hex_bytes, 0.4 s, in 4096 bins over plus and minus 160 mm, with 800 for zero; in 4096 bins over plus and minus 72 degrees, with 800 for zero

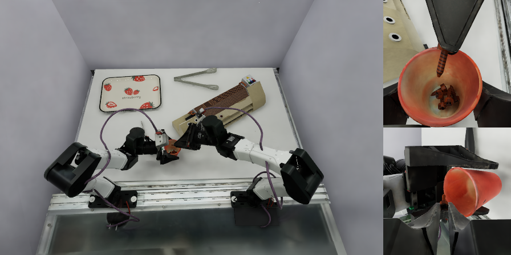R -37 796 384, -83 46 31, 51 85 12, 11. L -48 872 387, 96 22 15, 16 -1 -99, 65. Camera 958, 2 86 50, 100 -3 0

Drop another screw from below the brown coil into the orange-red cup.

8008008008037FD7FFBE78008008008008008008A4
